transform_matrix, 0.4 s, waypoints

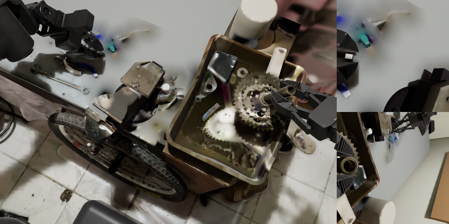R 581 -226 958, 34 84 -41, 93 -37 1, 29. L 542 307 777, 27 -38 -88, -93 -35 -13, 17. Camera 233 -100 1569, 28 13 -95, 46 -89 1
right matrix: 0.143 0.929 0.342 0.581 0.388 -0.370 0.844 -0.226 0.910 0.012 -0.414 0.958; gripper: 0.029
left matrix: 0.264 -0.927 0.267 0.542 -0.852 -0.354 -0.385 0.307 0.451 -0.126 -0.883 0.777; gripper: 0.017

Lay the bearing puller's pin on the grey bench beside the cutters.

right gripper: 0.000
left matrix: 0.266 -0.927 0.265 0.542 -0.853 -0.354 -0.383 0.308 0.449 -0.124 -0.885 0.760; gripper: 0.000
